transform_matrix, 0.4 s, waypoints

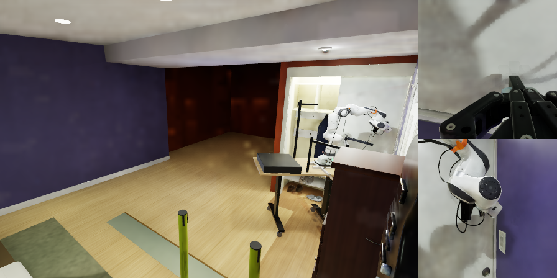R 45 -656 524, 66 -73 -18, 18 -8 98, 0. Camera -2634 1396 1067, 96 5 -26, 5 -100 0
matrix: 0.728 0.180 0.661 0.045 0.681 -0.080 -0.728 -0.656 -0.078 0.980 -0.181 0.524; gripper: 0.000

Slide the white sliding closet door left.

matrix: 0.715 0.110 0.691 0.056 0.699 -0.102 -0.708 -0.660 -0.007 0.989 -0.150 0.536
